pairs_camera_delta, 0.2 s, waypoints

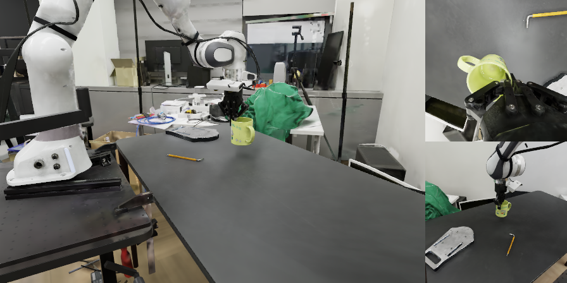R 82 -74 1167, 1 95 31, -84 -17 52, 6. Camera 413, -2 -95 -30

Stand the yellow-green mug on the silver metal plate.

position x=+0 y=+1 z=+1 rotation rx=-0.5 ry=-0.2 rz=-0.4 grip=-6
